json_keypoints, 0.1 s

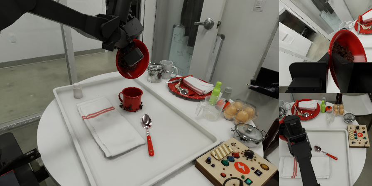R 542 151 287, 78 52 -35, 15 -70 -70, 4. Camera 75 -362 461, 64 59 -50, 70 -71 5
{"arm": {"points": [448.1, 89.2, 328.1, 540.2, 159.7, 295.0, 543.8, 143.0, 278.2]}}

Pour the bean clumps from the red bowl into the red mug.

{"arm": {"points": [451.7, 95.1, 320.2, 542.8, 164.7, 283.5, 546.7, 149.9, 270.6]}}
